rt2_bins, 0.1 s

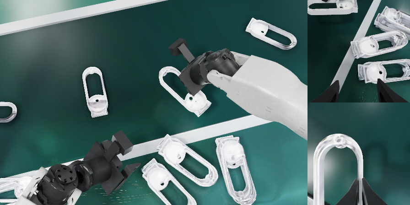R 627 -215 120, 43 23 -87, 50 -87 2, 6. L 422 -9 179, 29 -70 -65, -92 -38 0, 50. Camera 166 -3 1008, 42 -11 -90, -25 -97 0

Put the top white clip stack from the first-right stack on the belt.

0 134 121 119 127 133 99 255 127 120 128 128 127 115 125
